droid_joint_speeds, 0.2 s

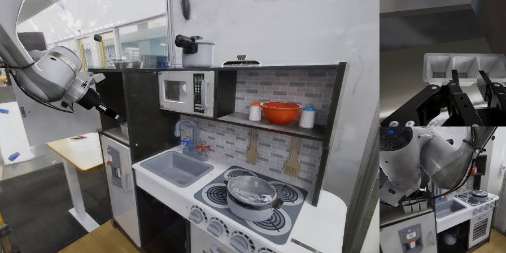R joints 11 18 16 -123 -90 146 -63, 617 237 169, 70 -21 -68, -27 -96 2, 30. Camera 193 -469 360, 76 59 -29, 61 -79 -1

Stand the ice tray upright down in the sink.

[-0.02, 0.17, -0.03, 0.15, -0.05, 0.01, -0.01, 0.66]
